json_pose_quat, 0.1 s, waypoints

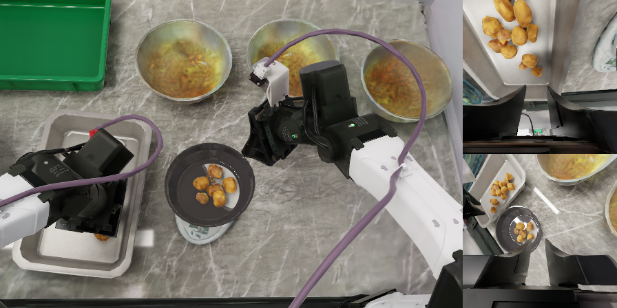R 311 -107 130, 32 67 -67, 71 -64 -30, 30. L 176 160 69, 15 -2 -99, -16 -99 -1, 46. Camera 3 -10 848, 37 -8 -93, -2 -100 8
{"right": {"position": [0.311, -0.107, 0.130], "rotation": [0.284, -0.857, -0.316, -0.293], "gripper": 0.030}, "left": {"position": [0.176, 0.160, 0.069], "rotation": [0.002, 0.994, -0.079, 0.077], "gripper": 0.046}}

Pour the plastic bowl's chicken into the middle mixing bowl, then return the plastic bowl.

{"right": {"position": [0.311, -0.091, 0.078], "rotation": [0.277, -0.867, -0.303, -0.281]}, "left": {"rotation": [0.002, 0.994, -0.082, 0.076], "gripper": 0.047}}
